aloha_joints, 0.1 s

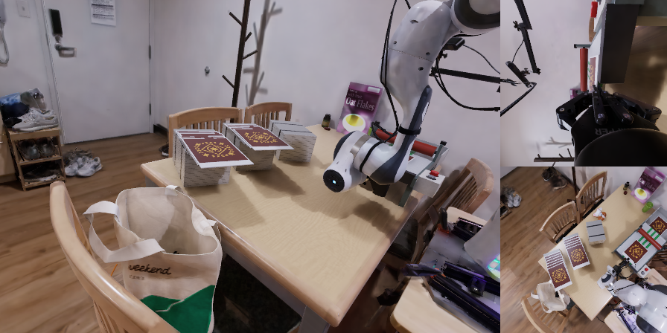R joints 10 37 1 -135 -76 88 83, 384 -192 125, -4 -100 0, 0 0 -100, 4. Camera 152 821 439, 58 -70 -42, -71 -68 15
[0.182, 0.651, 0.021, -2.349, -1.333, 1.532, 1.451, 0.04]

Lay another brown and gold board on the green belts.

[0.178, 0.648, 0.024, -2.355, -1.341, 1.534, 1.456, 0.00]
